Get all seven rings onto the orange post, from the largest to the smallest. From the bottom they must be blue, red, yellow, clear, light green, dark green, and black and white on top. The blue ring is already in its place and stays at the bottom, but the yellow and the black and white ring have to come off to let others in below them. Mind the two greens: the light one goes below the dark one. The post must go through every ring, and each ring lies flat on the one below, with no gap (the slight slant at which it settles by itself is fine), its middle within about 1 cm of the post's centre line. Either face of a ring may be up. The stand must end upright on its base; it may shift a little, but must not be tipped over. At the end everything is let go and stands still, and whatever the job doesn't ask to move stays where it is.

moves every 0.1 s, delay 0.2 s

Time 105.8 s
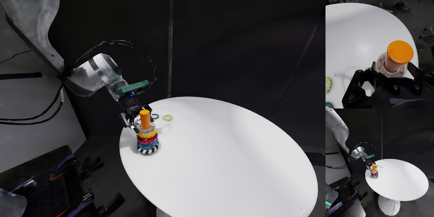C528 R482580350557571459442500419088e405447307

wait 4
R488498508
R477497516
R465497532
R456497544
R469503559
R485511569498502499500
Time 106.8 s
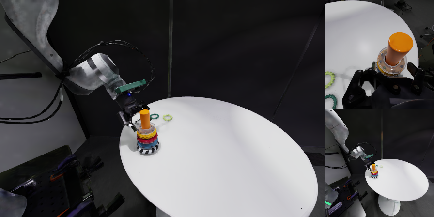C528 R477580356557572461443501418088e404447308

R511519572497503500500
R530527572497504501500
R541531570497504501500
R546533570496503502500
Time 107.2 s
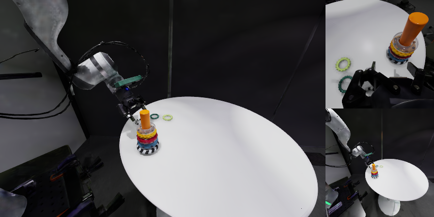C528 R474581375560571463444503417088e407452317

R547531570496502501500
R547529571496502501500
R541525566496502501500
R535523560496502501500
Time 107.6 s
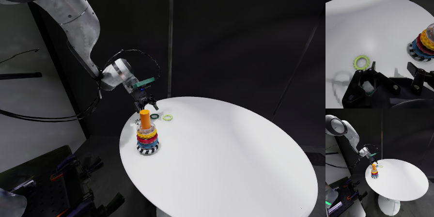C528 R488589395558572462443503418088e417467331

R524519547496502501500
R516515537496502502500
R507509524496502502500
R500504514497501502500
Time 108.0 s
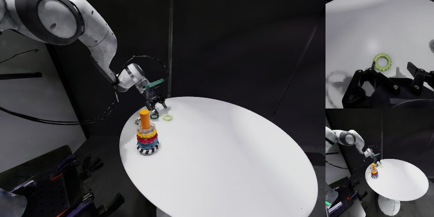C528 R500595410559571462443503418088e423484341

R496501507497501502500
R493499503497501502500
R492498501497501502500
R491499500497501502500
